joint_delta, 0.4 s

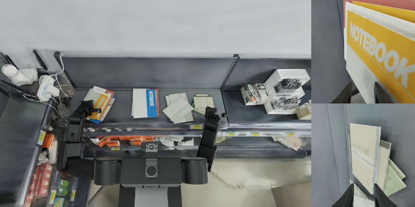R joints -18 21 -19 -108 -81 -73 36, 475 -408 77, 83 0 -56, -56 0 -83, 26. L joints 20 -49 0 98 -43 -59 6, 505 422 107, 82 -13 -56, -55 11 -83, 29. Camera -149 4 1238, 50 -3 -87, -1 -100 3

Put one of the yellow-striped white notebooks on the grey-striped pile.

R500500500500500500500501 L443482546536523490501501
